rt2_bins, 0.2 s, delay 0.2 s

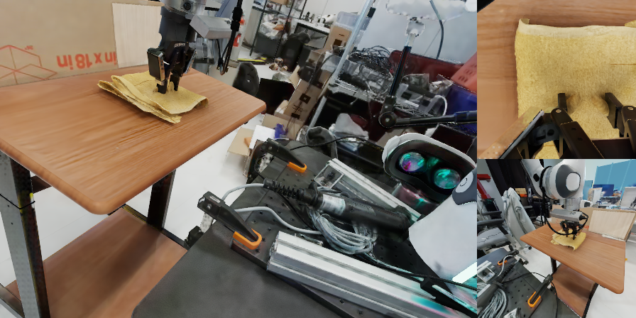R 609 -52 25, 1 1 -100, -9 100 1, 42. Camera 216 439 272, 29 -81 -52, -83 -48 28

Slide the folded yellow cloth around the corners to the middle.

0 128 128 128 128 128 128 250
